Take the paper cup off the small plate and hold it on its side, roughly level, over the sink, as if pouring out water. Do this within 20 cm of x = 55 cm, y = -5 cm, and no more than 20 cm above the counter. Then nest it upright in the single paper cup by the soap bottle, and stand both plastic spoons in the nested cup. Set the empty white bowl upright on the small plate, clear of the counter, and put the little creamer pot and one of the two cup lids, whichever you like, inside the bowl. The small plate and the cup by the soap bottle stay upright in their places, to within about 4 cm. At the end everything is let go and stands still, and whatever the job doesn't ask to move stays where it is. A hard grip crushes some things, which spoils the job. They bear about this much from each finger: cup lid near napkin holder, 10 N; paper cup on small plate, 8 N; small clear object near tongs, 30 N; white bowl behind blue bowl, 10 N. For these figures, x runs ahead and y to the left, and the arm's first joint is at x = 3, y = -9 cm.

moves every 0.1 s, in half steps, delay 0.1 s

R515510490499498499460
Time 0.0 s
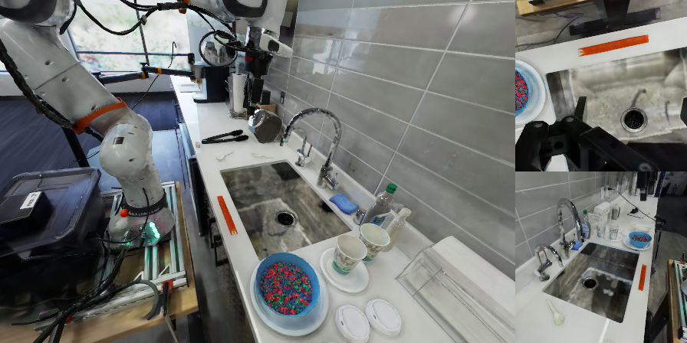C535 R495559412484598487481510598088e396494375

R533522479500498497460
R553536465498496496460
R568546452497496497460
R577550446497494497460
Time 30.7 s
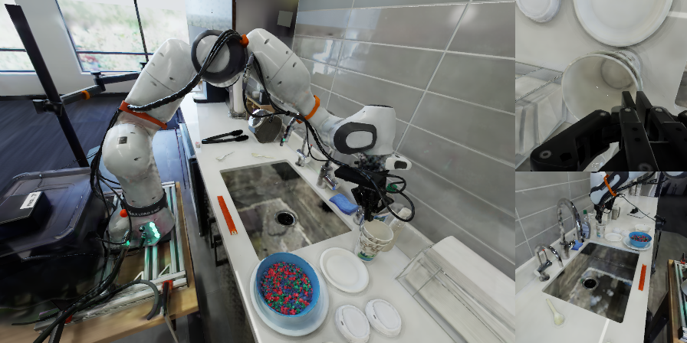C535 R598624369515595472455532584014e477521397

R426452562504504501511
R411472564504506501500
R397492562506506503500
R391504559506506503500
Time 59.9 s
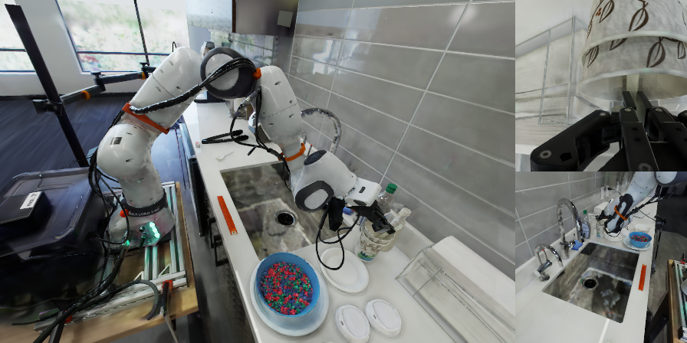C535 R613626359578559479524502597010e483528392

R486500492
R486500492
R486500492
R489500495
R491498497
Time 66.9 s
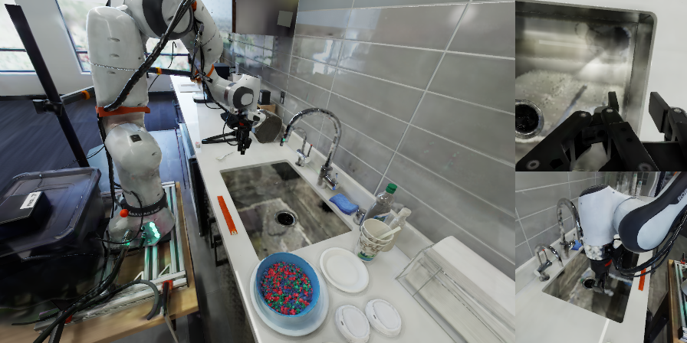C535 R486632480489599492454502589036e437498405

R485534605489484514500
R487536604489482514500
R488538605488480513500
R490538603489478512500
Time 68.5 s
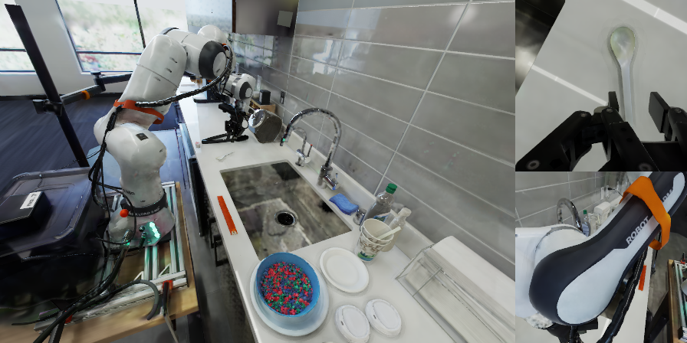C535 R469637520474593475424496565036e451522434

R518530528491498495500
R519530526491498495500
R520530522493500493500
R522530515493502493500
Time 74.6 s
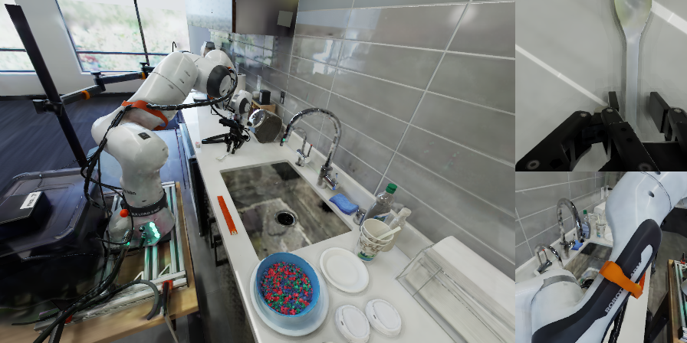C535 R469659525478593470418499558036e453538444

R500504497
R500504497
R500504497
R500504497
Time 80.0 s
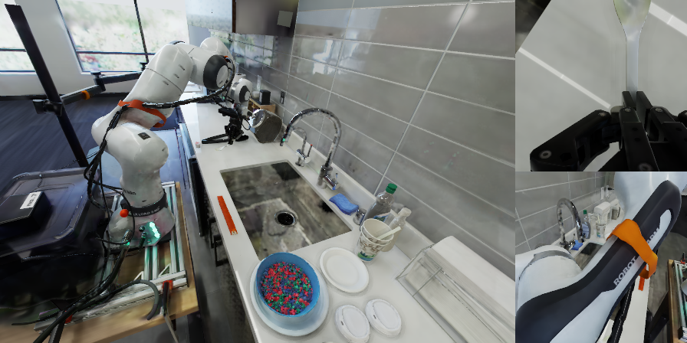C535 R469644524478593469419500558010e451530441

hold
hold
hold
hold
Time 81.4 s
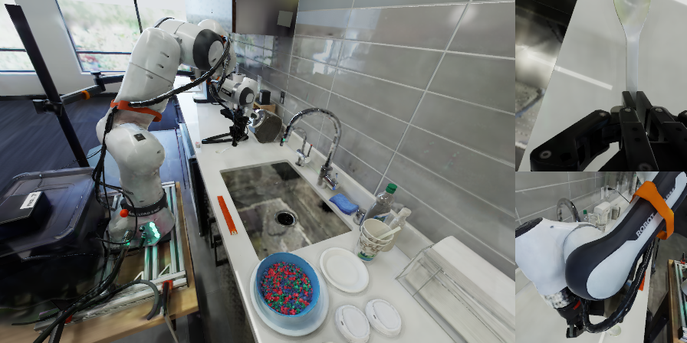C535 R476640510478596486435496576010e450514426

R513458365514534486491
R514460367514534486491
R517460367514534486491
R510468391511526488491
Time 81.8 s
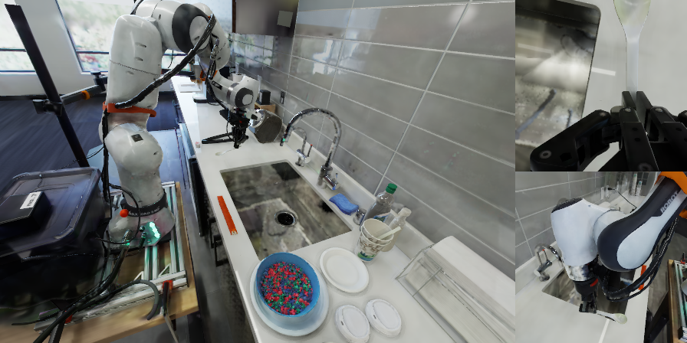C535 R480635497482598496448494585010e444503414

R515468392511526488491
R516468394511526488491
R523468386510528487491
R520472398508522489491
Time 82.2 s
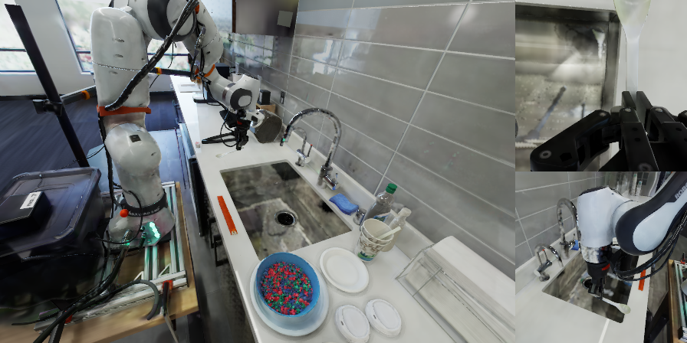C535 R485631484486599504461491591010e436497404

R522470396508522489491
R525470396508522489491
R530470390510522487491
R523474403508518489491
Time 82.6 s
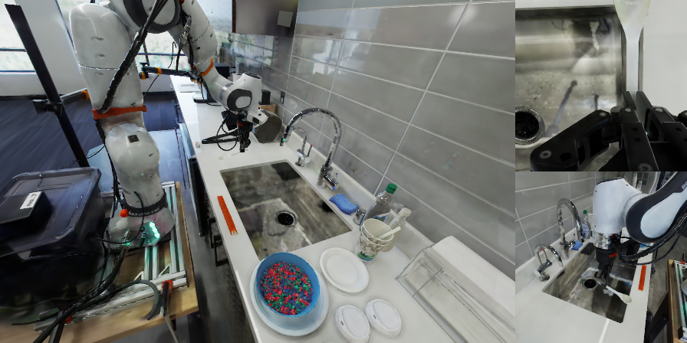C535 R489628474491599507470490595010e431494397

R526474403505516489491
R529474403505514489491
R536474399507516487491
R531478410505512489491
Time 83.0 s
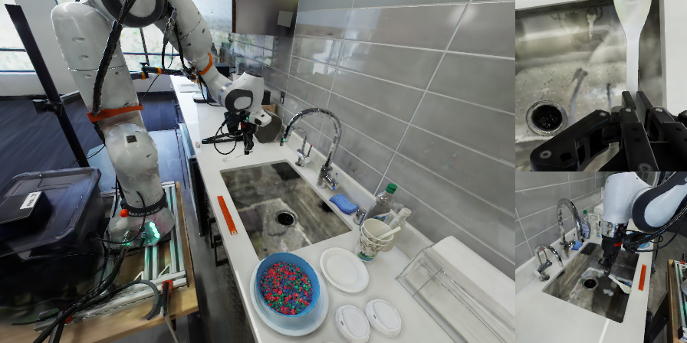C535 R497624463497599511480489597010e426492391

R533478407504512487491
R535478409503510489491
R543478403501510487491
R535482414500506489491
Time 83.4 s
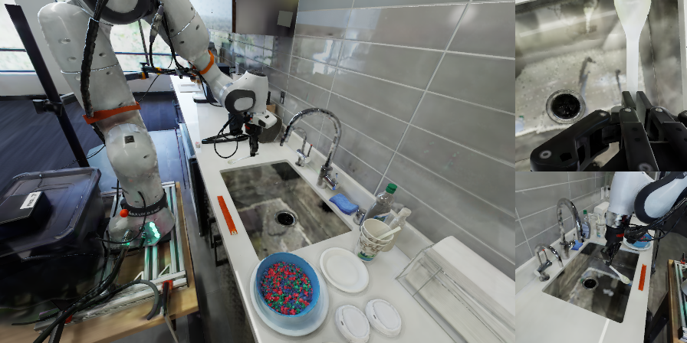C535 R503621454501599513486487598010e423491387

R540482411498506487491
R543482411498504487491
R550482407497504486491
R539486419497504489491
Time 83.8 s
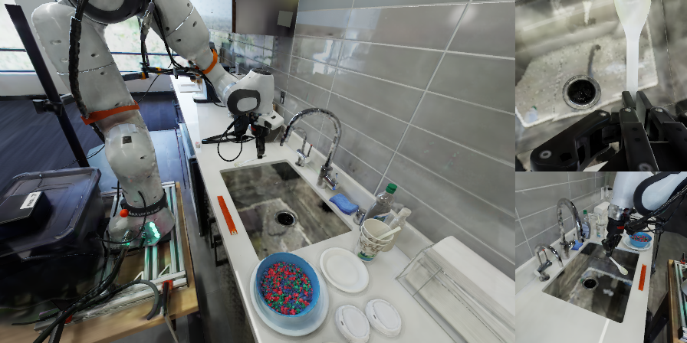C535 R511618445506599513491487599010e421491385

R542484418495502487491
R546484420494502489491
R556480415494502489491
R548482427496502490491
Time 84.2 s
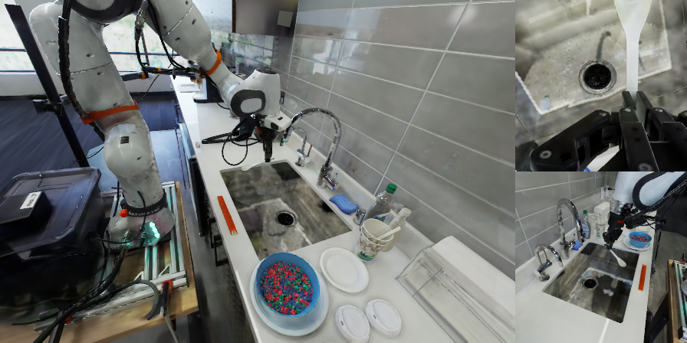C535 R520615435511599511496489599010e421491383

R551482427496502490491
R554482427494502489491
R562482421494502489491
R552488431494500492491
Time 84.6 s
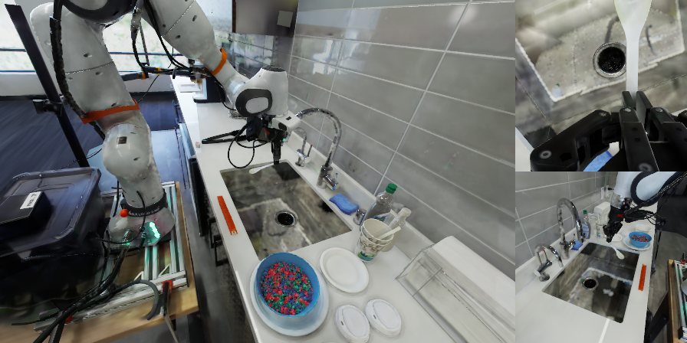C535 R527612427515598510499490599010e421491382

R555490428494500492491
R558492428493500490491
R566490422493502490491
R555494434493500493491
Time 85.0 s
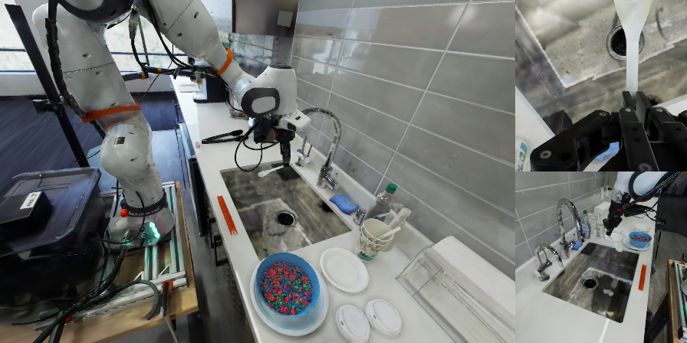C535 R536608417520598508502491600010e423491382

R558494431493500493491
R561492431491500492491
R568490424493502490491
R557492435493500493491
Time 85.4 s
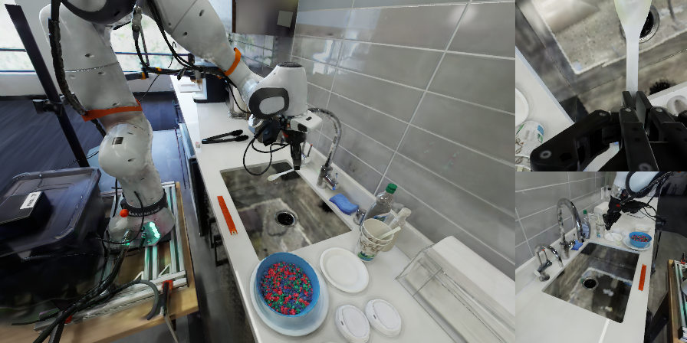C535 R545606409524597506505493600010e426492382

R558492431493502493491
R562492429491502492491
R568490424493502490491
R556494432493500493491
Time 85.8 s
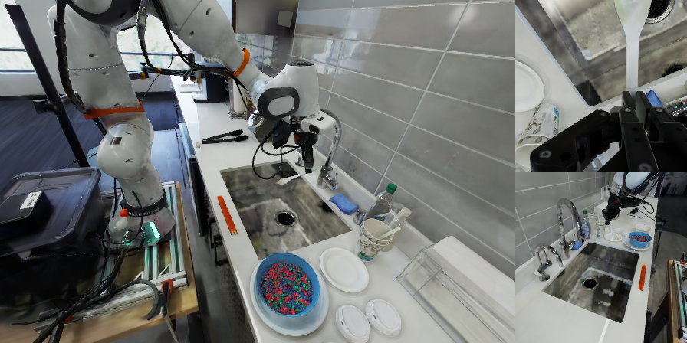C535 R553604402527596504508494600010e430492382

R558494431493500493491
R562492429491500492491
R569488425491502492491
R558492434491500492491
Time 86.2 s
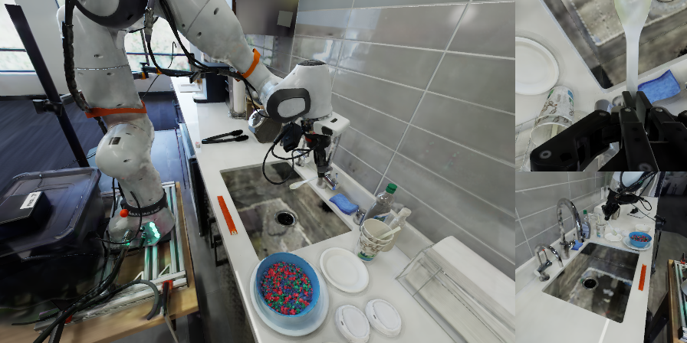C535 R562601394530595501511495599010e434493382

R559492432491502492491
R562490429491502492491
R568488424491502492491
R558490434493500493491
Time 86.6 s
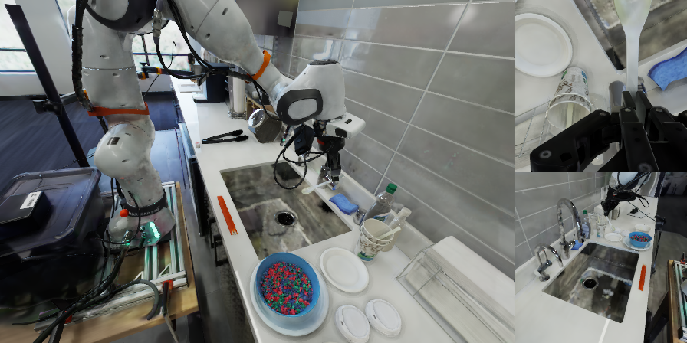C535 R570599386534594498514497599010e439494382

R564492434493500490491
R568492435493500490491
R576492432493500487491
R565494441493500490491
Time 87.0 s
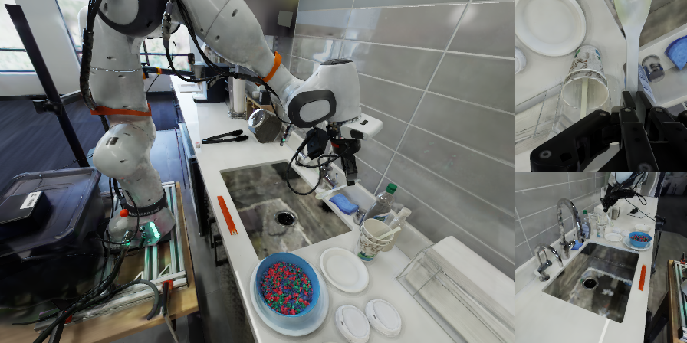C535 R580596378538592495517498599010e445496382

R571496443494498489491
R577496446495498487491
R586494444495498485491
R574496452495498487491
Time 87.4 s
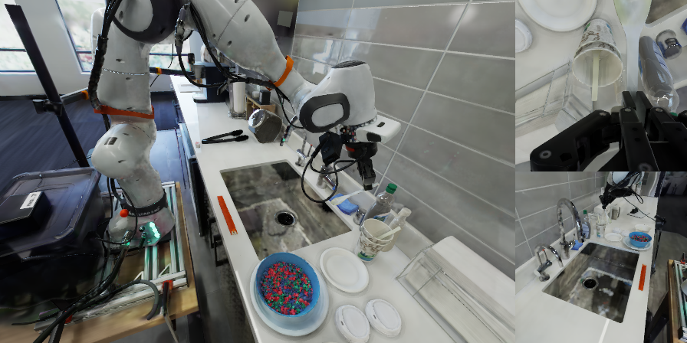C535 R590595371543590493518499598010e451499382

R578498453494498486491
R584498453494498483491
R592496453494496480491
R578498456495496485491
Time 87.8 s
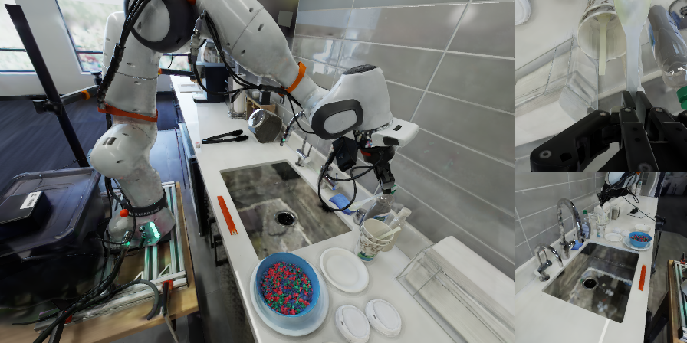C535 R602593365551586491519499598010e459503382

R578516456494496480491
R580530457494496475491
R574538460492496473491
R543562469494498475491
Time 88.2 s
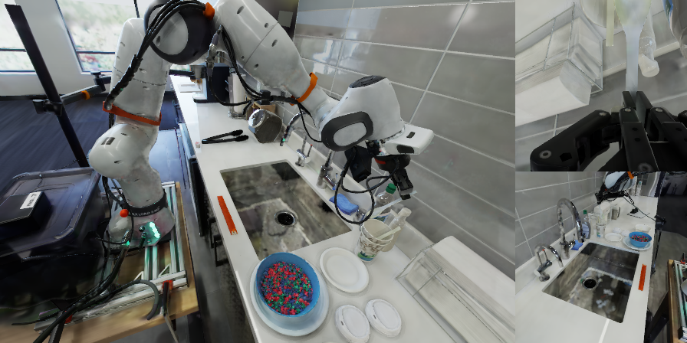C535 R612594361558580489519499598010e466508381

R515578478492498476491
R491586486494498478491
R479574491495498482491
R469566492495498485491
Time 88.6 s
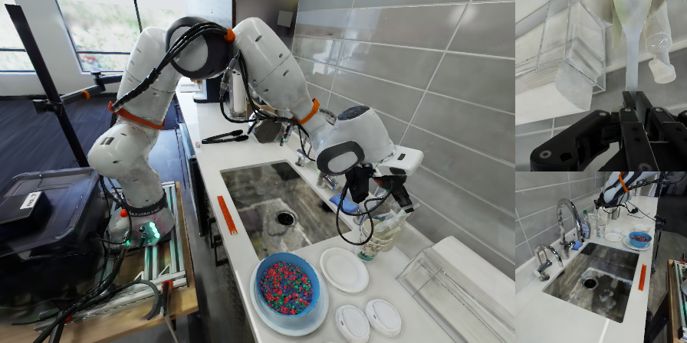C535 R616607360568572487518500598010e473515381

R469552489497498486491
R469542489497498489491
R470536488497500489491
R473528488497500492491
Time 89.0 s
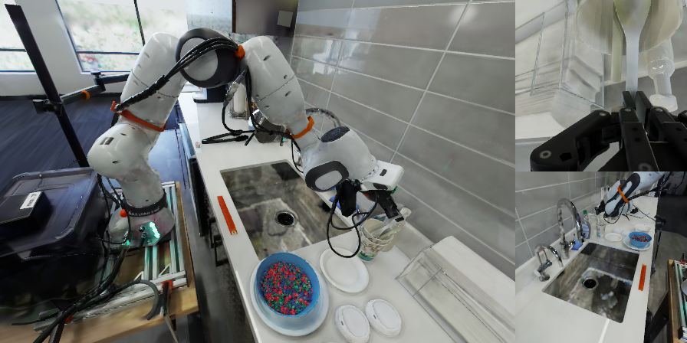C535 R614615360572568487518500598010e476518382

R476522488497500492491
R477520489497500494491
R477516489497500494491
R477516489497500494491
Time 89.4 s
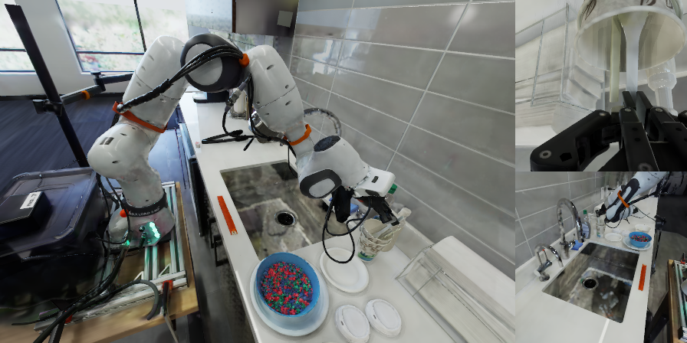C535 R613619360574566487518500598010e478520382

R477516489498500493491
R479514491
R480508489
R481504488
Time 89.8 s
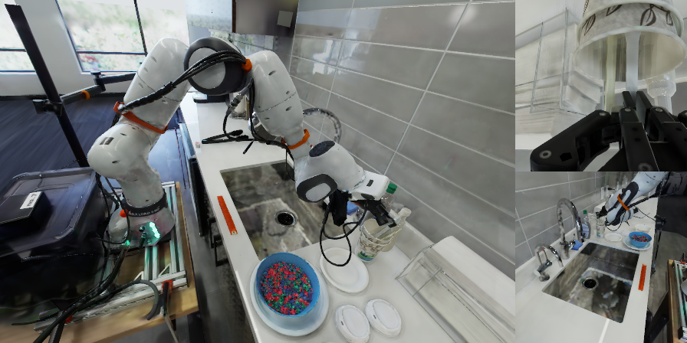C535 R612621361576564487517500598010e479521382

R483498486
R483496486
R483496486
R484498488
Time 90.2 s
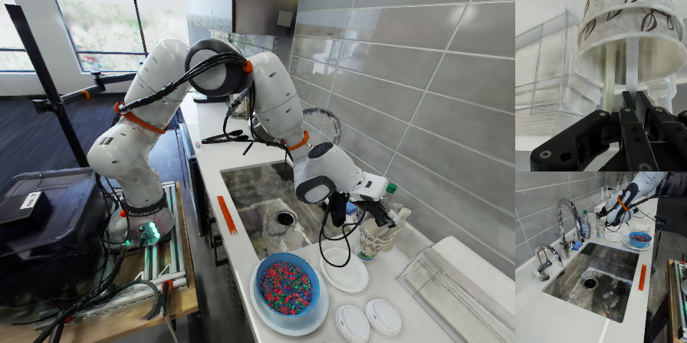C535 R612622360576563487518500598010e480522381

R486496492
R489494497
R493492502
R496492504
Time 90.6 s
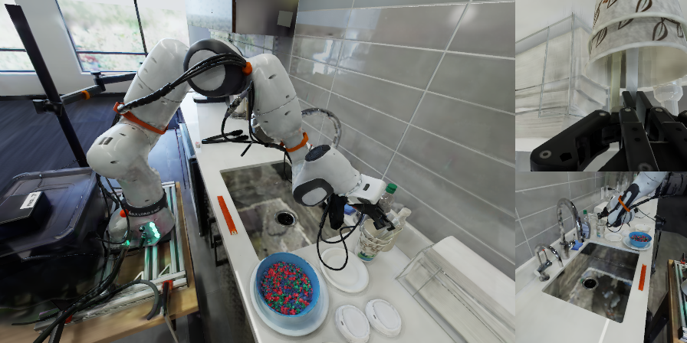C535 R611622359577563486518500598010e479521380

R497494503
hold
hold
R500504500
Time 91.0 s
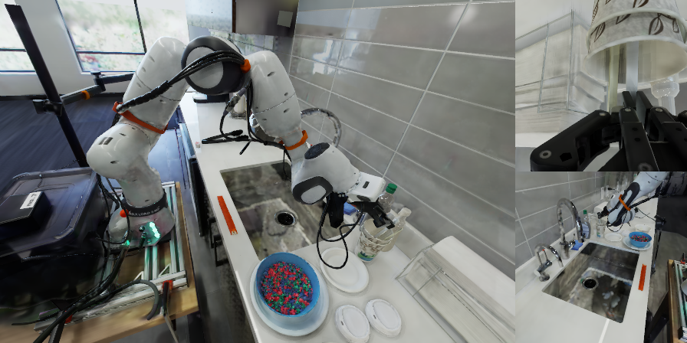C535 R610621359577562486518500598010e479520380

R501504499
hold
hold
hold
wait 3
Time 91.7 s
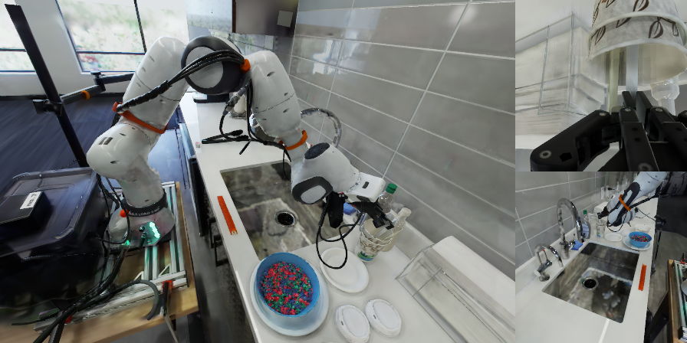C535 R610621359576563486518500598010e479520380

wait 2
R504498498
R504498498
R503498500500500500519
R503498500500500500519
R483486503500500508519
R465472505502500518509
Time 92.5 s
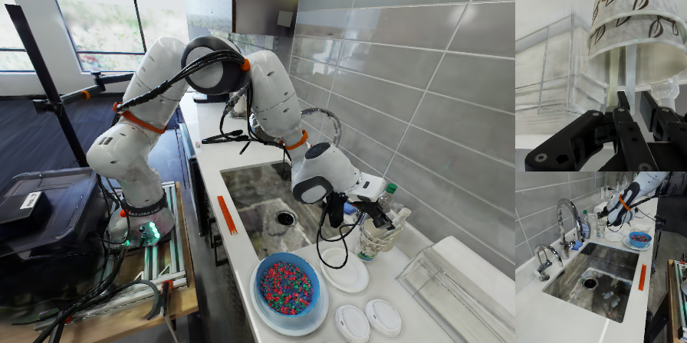C535 R610621359576564486518500598028e477519380

R442454506505500530500
R420438506508500535500
R408444486512502539500
R400456465516504538500
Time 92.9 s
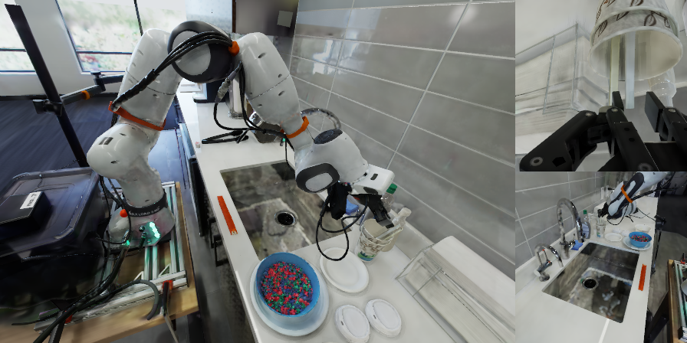C535 R606616359567573488518500598028e472514380

R412480438519504532500
R429502421518506525500
R444518414519506521500
R457528415519506518500
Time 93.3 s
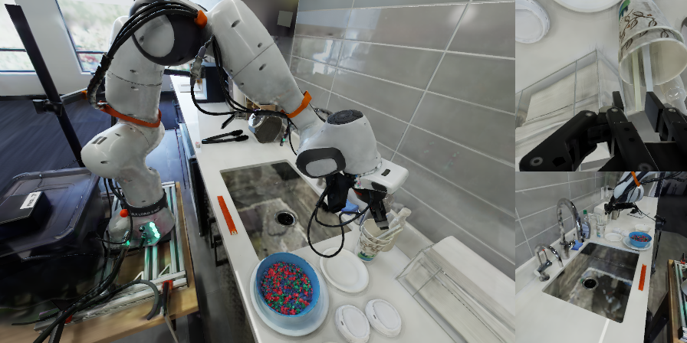C535 R595611349553584493522494597028e462506374

R466528417519506515500
R473522419517506514500
R477520417519508512500
R477522417517508511500
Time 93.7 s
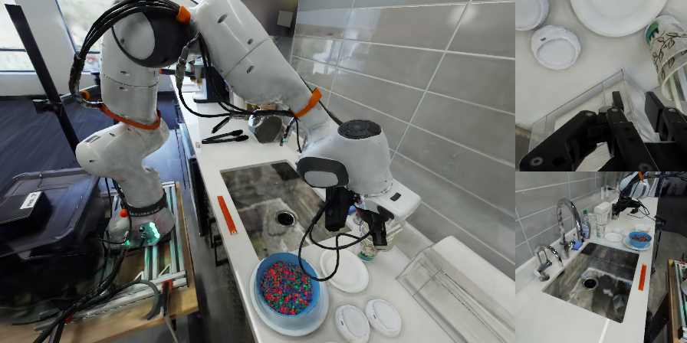C535 R587615334544590500527487595028e460505366

R476524416519508509500
R474528414517508508500
R470530416517510508500
R468530417516510507500
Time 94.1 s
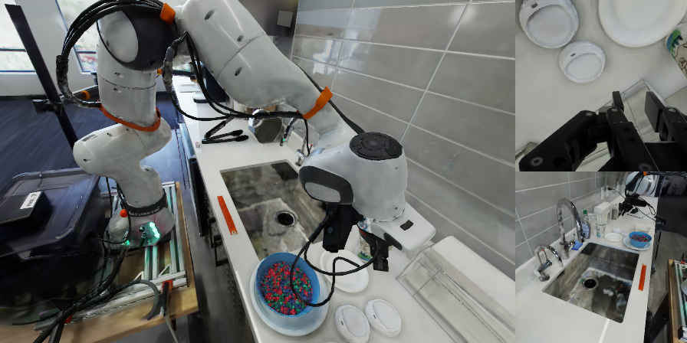C535 R581616323540591505532481593028e459506362

R466530417516510507500
R464528419514510505500
R460528417516510504500
R459528416516510504500
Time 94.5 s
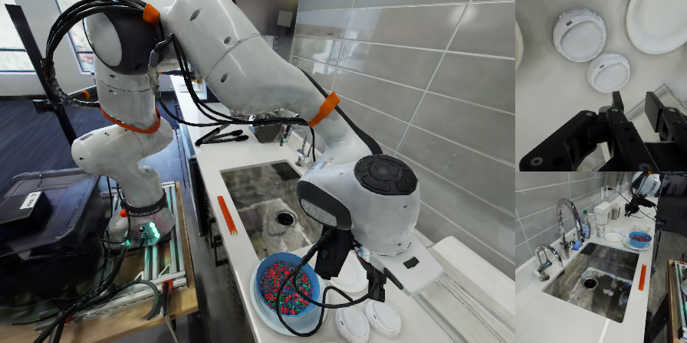C535 R574619312537592510537475590028e458507357

R457528415516510504500
R456528413514510505500
R457530412514512505500
R457530412514512505500
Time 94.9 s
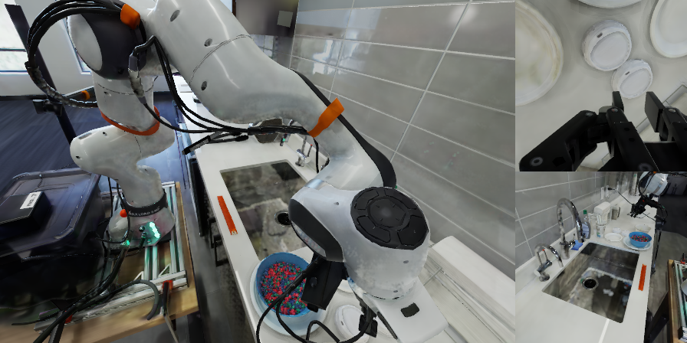C535 R566620300535592515542470586028e457508352

R457532412514512505500
R456534410514512505500
R453534411514512505500
R453536411514512505500
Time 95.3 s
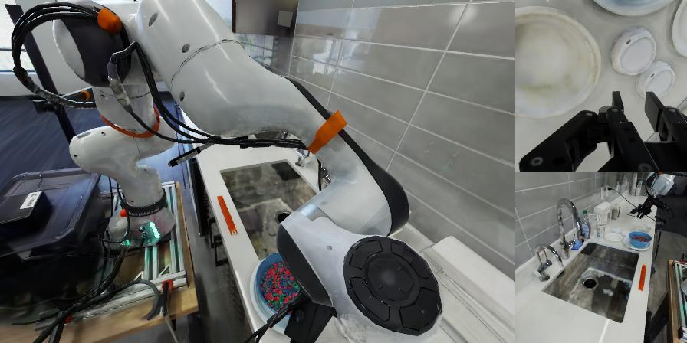C535 R557623287534592521548464580028e456511346

R451538412514512505500
R451540412514512505500
R450542413514512505500
R450544413514512505500
